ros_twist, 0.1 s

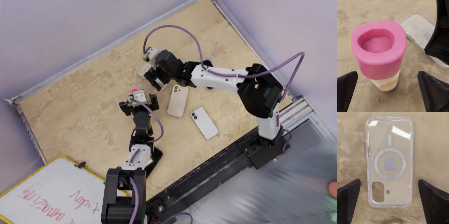R 489 -80 38, 62 27 -73, 37 -93 -3, 90. L 440 51 57, 91 -29 -30, -30 -95 1, 90. Camera 185 62 837, 17 -11 -98, -54 -84 0

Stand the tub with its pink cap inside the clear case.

right_twist: {linear: {x: -0.062, y: -0.119, z: 0.043}, angular: {x: 0.00, y: -0.08, z: -0.27}}
right_gripper: {position: 0.090}
left_twist: {linear: {x: 0.000, y: 0.000, z: 0.000}, angular: {x: -0.02, y: -0.03, z: 0.04}}
left_gripper: {position: 0.090}
